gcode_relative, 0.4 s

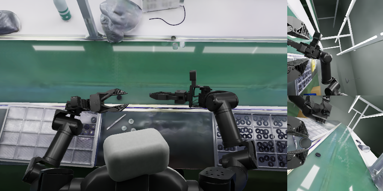R 463 -57 118, 14 96 -25, 51 -28 -81, 27. L 404 64 217, 8 -97 23, -97 -13 -20, 44. Camera 15 -37 1245, 37 2 -93, 2 -100 -1

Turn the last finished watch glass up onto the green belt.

T1 G91 G1 X26.1 Y-5.8 Z-47.7 A-25.3 B-11.8 C9.4 S16.6
T2 G91 G1 X-1.4 Y29.2 Z6.1 A1.3 B0.9 C1.2 S44.7
